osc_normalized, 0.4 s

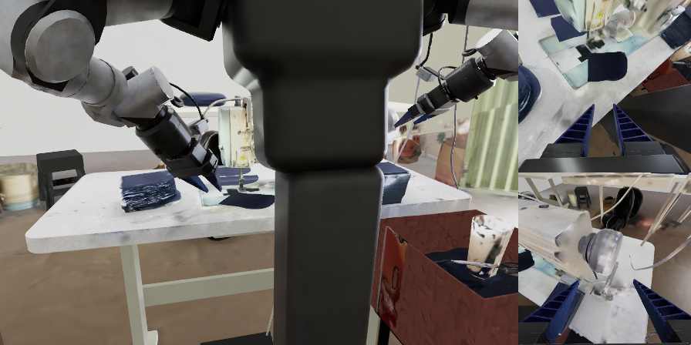R 245 -404 200, 75 34 -57, 41 -91 0, 103. L 137 183 76, 40 -52 -75, -60 -77 22, 38. Camera -610 235 331, 94 -21 -28, -22 -98 0

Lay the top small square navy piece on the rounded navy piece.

[0.000, 0.000, 0.000, 0.000, 0.000, 0.000, -1.00, -0.056, 0.165, 0.227, -0.140, 0.208, 0.031, 0.26]
